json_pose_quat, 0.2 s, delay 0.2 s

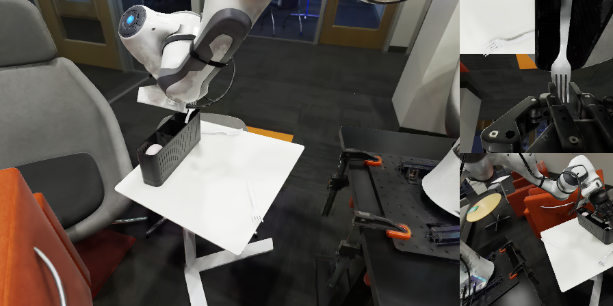R 649 -267 144, -12 -63 -76, 98 -20 1, 21. Camera 403 480 532, 13 -78 -61, -98 -18 2
{"arm": {"position": [0.649, -0.267, 0.144], "rotation": [0.221, 0.729, 0.592, -0.263], "gripper": 0.021}}

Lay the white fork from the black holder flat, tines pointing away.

{"arm": {"position": [0.640, -0.290, 0.231], "rotation": [0.181, 0.743, 0.604, -0.224], "gripper": 0.000}}
